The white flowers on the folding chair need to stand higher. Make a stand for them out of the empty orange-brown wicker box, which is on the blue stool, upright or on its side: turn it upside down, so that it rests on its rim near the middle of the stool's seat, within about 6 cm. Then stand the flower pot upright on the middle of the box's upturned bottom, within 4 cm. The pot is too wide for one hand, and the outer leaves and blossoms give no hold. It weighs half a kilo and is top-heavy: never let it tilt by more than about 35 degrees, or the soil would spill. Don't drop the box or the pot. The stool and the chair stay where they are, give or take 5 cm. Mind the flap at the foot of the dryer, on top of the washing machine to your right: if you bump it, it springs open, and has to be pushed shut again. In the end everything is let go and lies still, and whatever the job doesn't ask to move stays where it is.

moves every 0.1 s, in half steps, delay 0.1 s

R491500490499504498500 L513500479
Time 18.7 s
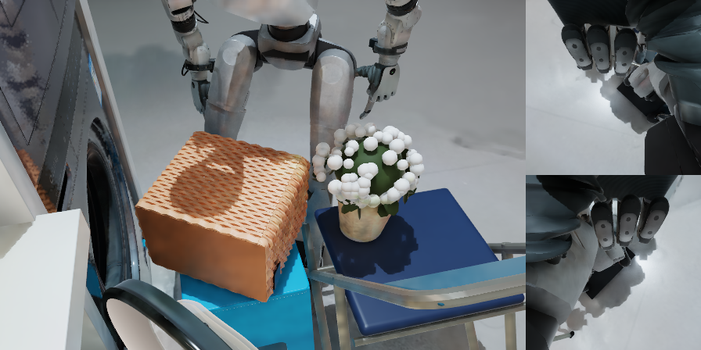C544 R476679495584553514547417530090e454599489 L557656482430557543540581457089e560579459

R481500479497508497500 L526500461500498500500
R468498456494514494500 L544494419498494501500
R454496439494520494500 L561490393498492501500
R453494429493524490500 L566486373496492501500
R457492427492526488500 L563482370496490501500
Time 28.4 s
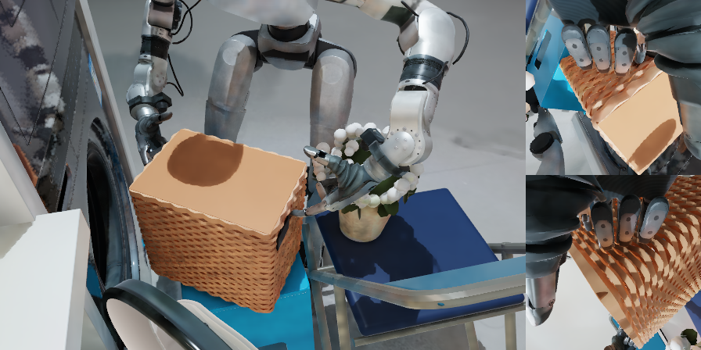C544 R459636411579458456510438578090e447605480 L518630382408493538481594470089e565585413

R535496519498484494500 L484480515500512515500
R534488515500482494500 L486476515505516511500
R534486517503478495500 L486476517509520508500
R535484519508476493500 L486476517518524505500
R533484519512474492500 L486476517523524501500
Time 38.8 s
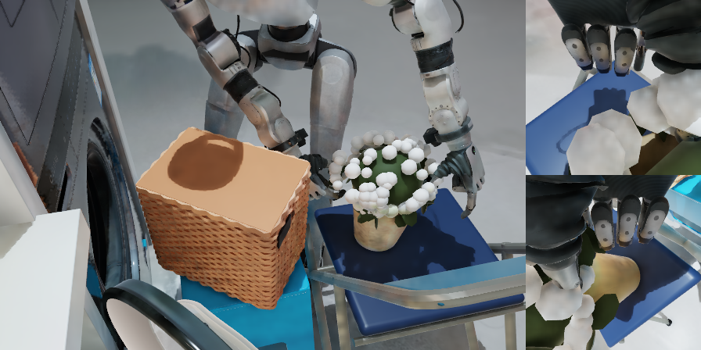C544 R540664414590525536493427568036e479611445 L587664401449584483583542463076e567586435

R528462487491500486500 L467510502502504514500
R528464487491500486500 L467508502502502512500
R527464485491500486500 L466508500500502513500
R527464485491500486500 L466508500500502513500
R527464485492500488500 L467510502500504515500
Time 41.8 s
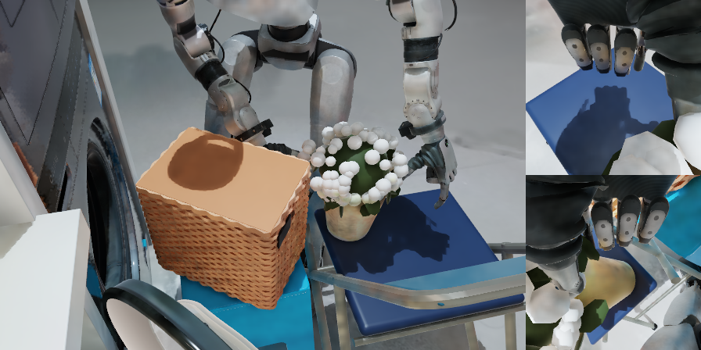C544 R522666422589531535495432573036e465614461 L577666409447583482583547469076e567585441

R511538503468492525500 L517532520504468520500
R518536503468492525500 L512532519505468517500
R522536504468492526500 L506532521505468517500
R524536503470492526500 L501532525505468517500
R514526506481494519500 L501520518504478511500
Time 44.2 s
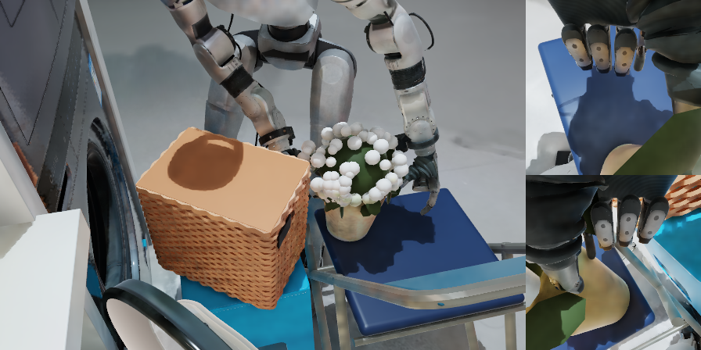C544 R531674420576560525506456590036e476612453 L575678414440573467578563496076e559597437

R554442484492496475500 L443502497498506521500
R554438485492492475500 L449496497496504522500
R560420486492488473500 L455484495493500525500
R566406484489486472500 L460472493491498526500
R566386484489480472500 L465452496489494531500
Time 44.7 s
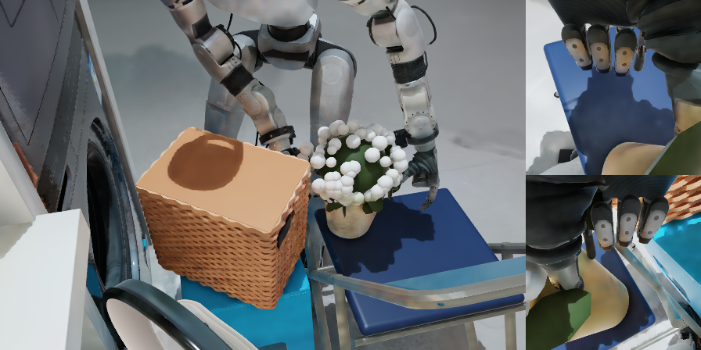C544 R531672420575561526505455589036e476613454 L575675416439572466577564497076e560594440

R567374486489476472500 L470436497485492534500
R565376486489476472500 L466438492483494534500
R559386488490480474500 L464446484482496531500
R552406492492484475500 L458462479485500527500
R549418497492486475500 L458470479487502525500
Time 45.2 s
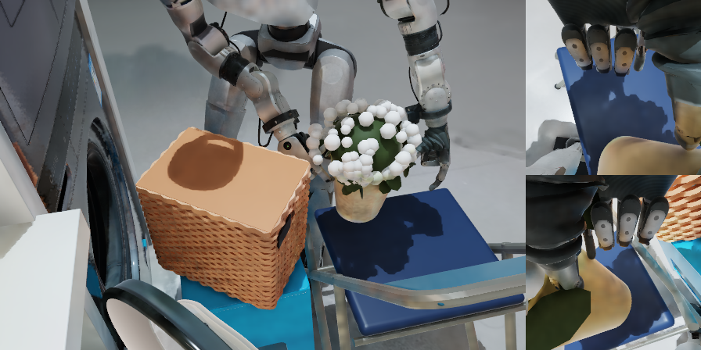C544 R534659418574558534494455589036e473613457 L578663419436564457571570499076e565585447

R548432500493488477500 L456484480490506522500
R549440502491488478500 L457492482491506519500
R547446502491488478500 L457498482493508519500
R547446502493488477500 L457498484493508519500
R547446504493488477500 L457498484493508519500
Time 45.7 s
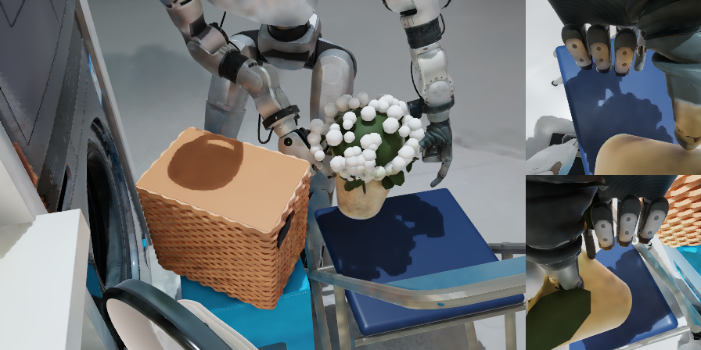C544 R534656417574558535493455589036e473613458 L578661418436562455570572499076e565582449

R547448504493490477500 L457498484493508519500
R547448504493490477500 L457498484493508519500
R547448504493490477500 L457498484493508517500
R549436504492488475500 L459486483491506519500
R549426502492484475500 L462476485490504522500
R549404497492480475500 L463452480485502526500
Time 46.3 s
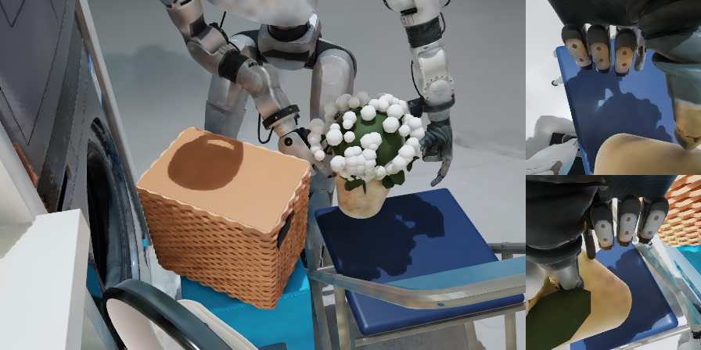C544 R535655417574557536492455589036e473613457 L578659419435561454569572499076e565581449

R548388492492476475500 L461436476482502529500
R542364481494474475500 L457406463476500532500
R536348474495472476500 L452388452473500533500
R527338467496472480500 L443376442471502536500
R519340465495474483500 L436374436469504537500
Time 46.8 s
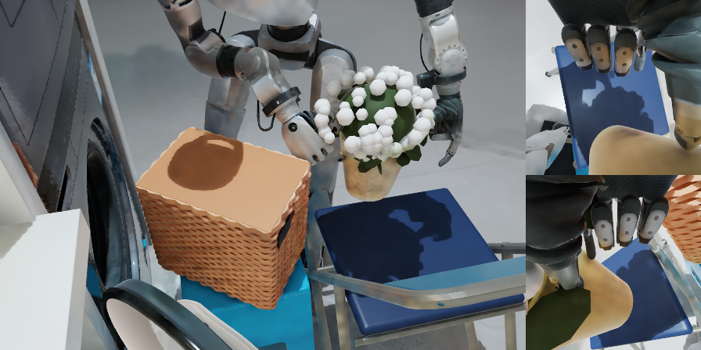C544 R536638411571553545480454586036e473613450 L579642417434551445563578496076e567568454

R509346468495478485500 L429374432469508537500
R501354468498480486500 L422374430467510537500
R491362469500484487500 L414376426466514538500
R482368470503486489500 L409374423465518536500
R466382471505490488500 L396382421465526536500
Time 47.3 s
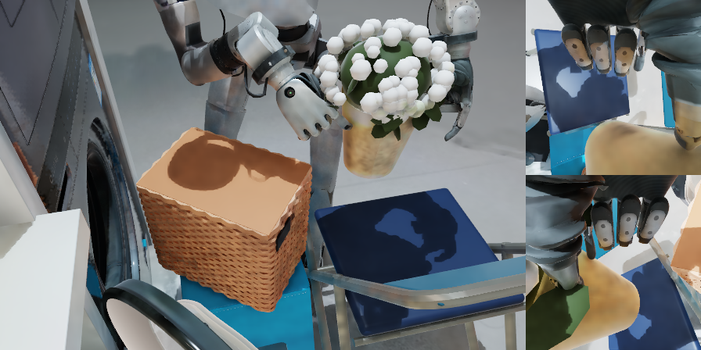C544 R532610399569553549472457586036e473607430 L573618409431533436553584486076e565551456

R453394470505494488500 L385390418464532534500
R433420472505498488500 L367414420466538533500
R420440472503500491500 L355432421470544532500
R410466479501504491500 L345458430475546533500
R405478485499506490500 L342472442475546533500
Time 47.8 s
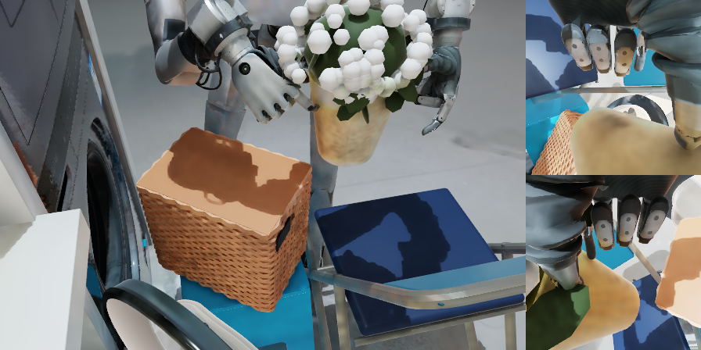C544 R516595389573550547475455586036e464600418 L555602394419512443537586465076e564546452

R401488499498510488500 L339482459480546536500
R399490506498512486500e418514532 L339488472484544536500
R398492515496514487500e415512545 L339494487491544532500
R397492519496516487500 L343496498494544529500
R412488521492514488500 L363496509498542520500
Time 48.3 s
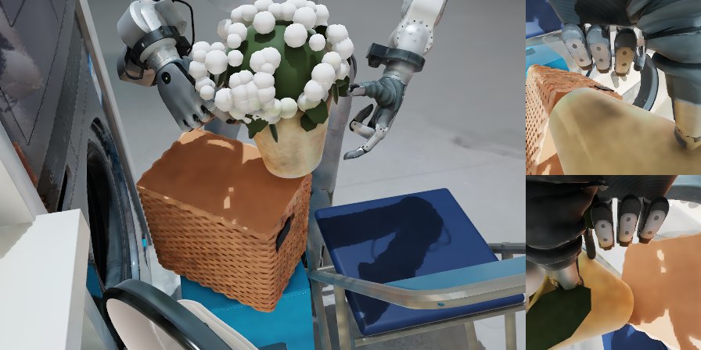C544 R489600388581546535489453587036e445604426 L527603383407491465511586449076e572557440

R422484520489510493500 L379496514498540513500
R440480514488506495500e464498538 L401496518498534507500
R454482514489502499500e465492530 L419494521497530505500
R474480510491498497500 L440492523499524502500
R485480507491496497500 L452490521499522502500
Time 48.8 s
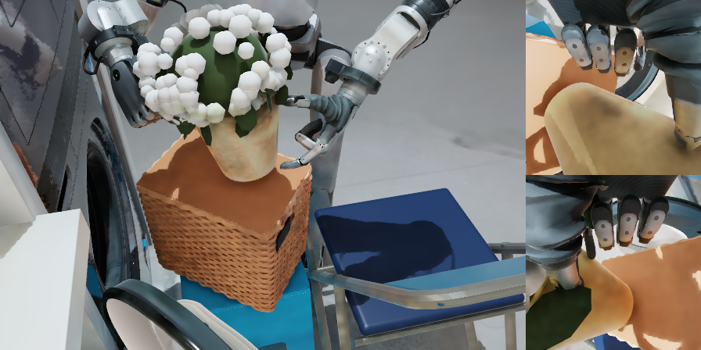C544 R472602391585546524500453588036e436606439 L508605382403487482499585447076e573566425

R499486504491494497500 L464494519499518504500
R507494504493492496500 L470500520498516507500
R511500503493492496500e499502509 L476504518498514507500
R513500502493490496500e500502508 L476504518496514507500
R511502503494490495500 L481508519497514505500
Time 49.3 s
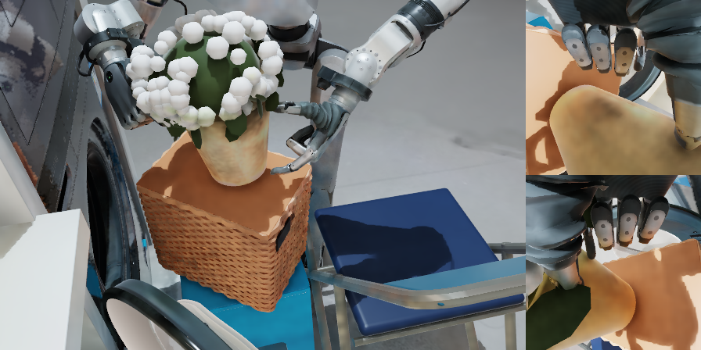C544 R469604391586547521503454589036e436607443 L505609382402488484498585448076e572568422

R510502499494492495500 L486510515499512502500
R511494501494492495500 L483500514497512503500
R511490501497492497500 L485496513498510501500
R510490505499490496500 L484494515498510501500
R510490505499490496500 L484494515498510501500
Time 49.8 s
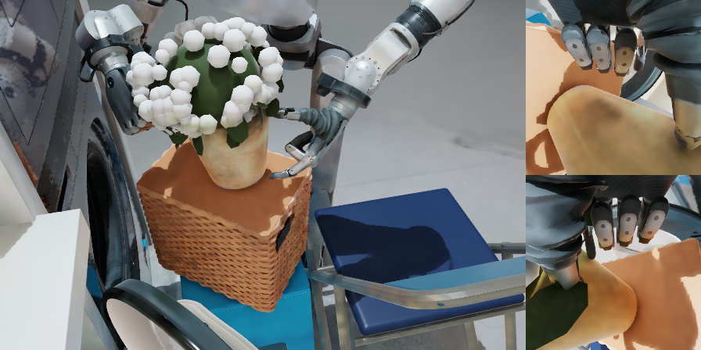C544 R469606391586547520503456590036e436607444 L505610381402486484496585447076e572571422

R510490505497490497500 L484494515498512501500
R510490505499490496500 L484494515500512500500
R510490505499492496500 L484494517500512500500
R510490505499492496500 L484494515500512500500
R507494504499494496500 L488496510500508500500
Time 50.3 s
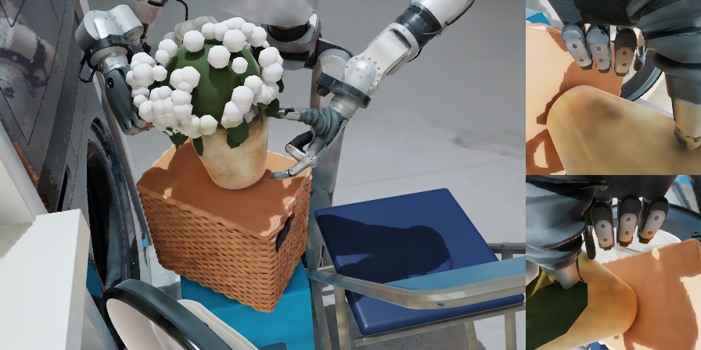C544 R469606391586547520503456590036e436607444 L505610381402486484496585447076e572571422

R504496501499496498500 L494498506500504500500
R502498501500498500500 L497500503
R498500501 L500500500500502500500
R492498502 L504496499
R485496500 L504490499
R480530510502508506500 L515492487494500502500
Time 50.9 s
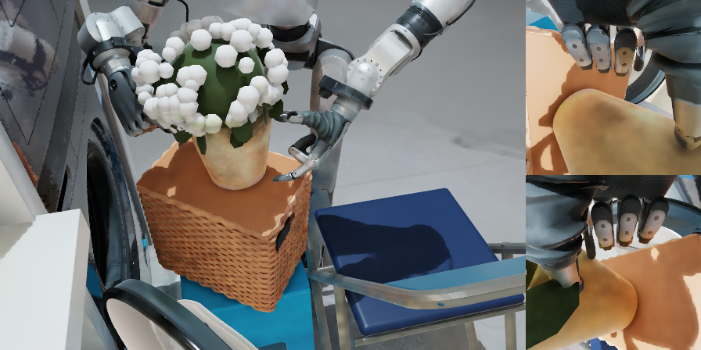C544 R471607392586546524500454589036e437608446 L507612382402488483498586449076e572571422

R474562516504516513500 L523494474492498500500
R466576525503520518500 L537498464492494500500
R457568524496522522500 L544500459494492500500
R453546518494518521500 L538498461494494500500
R450526509491516519500 L531494465492494500500
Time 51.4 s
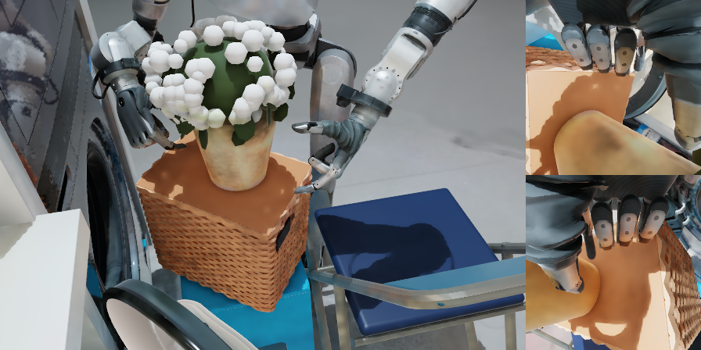C544 R467622400584550520511448585036e439610459 L515615377403490480502586449076e572569423

R464506498491510513500 L514490479492498502500
R475498495494506508500 L502486487494500502500
R483494491495504506500 L495486491494502502500
R485494492497504505500 L494486494495502504500
R485494492497504505500 L492488494495502504500
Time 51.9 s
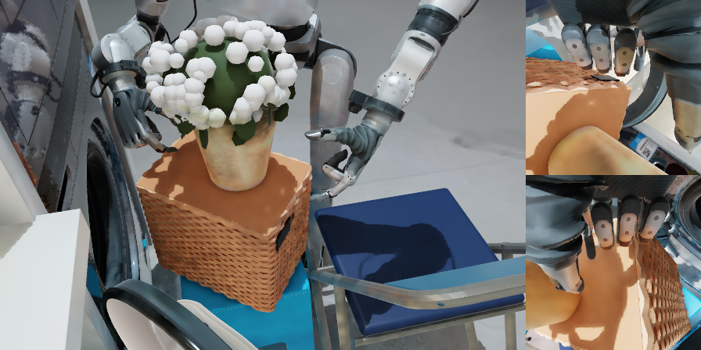C544 R464625401582555515517450585036e440609464 L519616375403491477504586448076e572569423

R486496494 L492488494495502504500
R489496497 L494490495
R493496498 L495492497
R498498499 L495494497
L498496499
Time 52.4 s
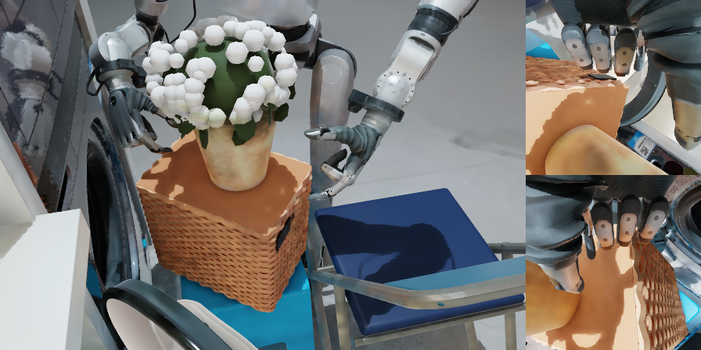C544 R462624400582556513520451585036e439609463 L518615374403489478503585447076e572569423

hold
hold
hold
hold
hold
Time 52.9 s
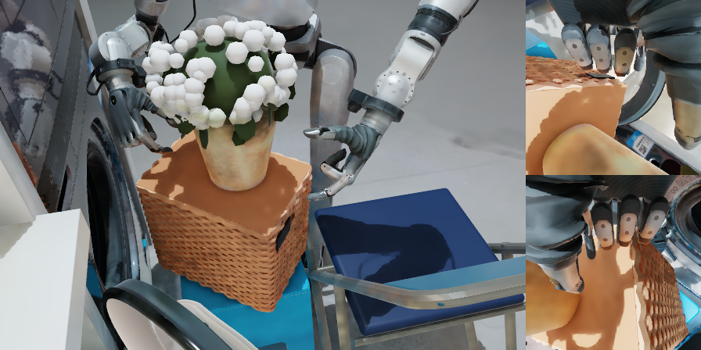C544 R462624400581556513520452585036e439609463 L518614374403489478502585447076e572569423

hold
hold
hold
hold
hold
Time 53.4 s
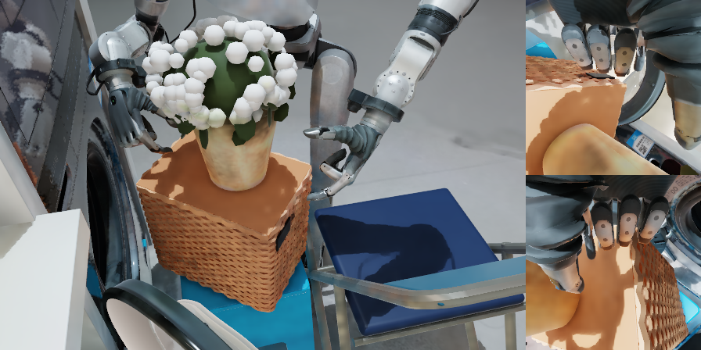C544 R462624400581556513520452585036e439609463 L518614374403489478502585447076e572569423

hold
hold
hold
hold
hold
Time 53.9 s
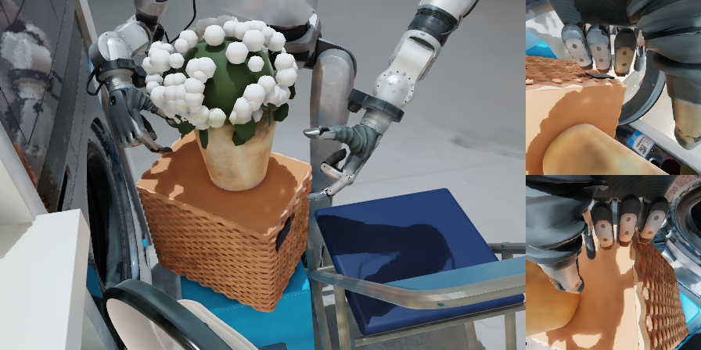C544 R462624400581557513520452585036e439609463 L518614374403489478502585447076e572569423

done
